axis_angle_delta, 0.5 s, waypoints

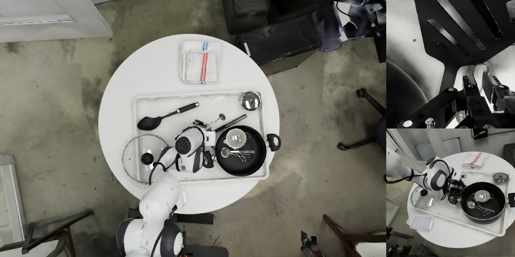R 722 -185 18, 28 -31 -91, 71 70 -3, 16. Camera 650 -115 1526, 4 0 -100, 8 -100 0

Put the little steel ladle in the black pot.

position: -0.2 0.0 4.5; rotation: 0.05 0.98 -0.19 1.0; gripper: 0.0
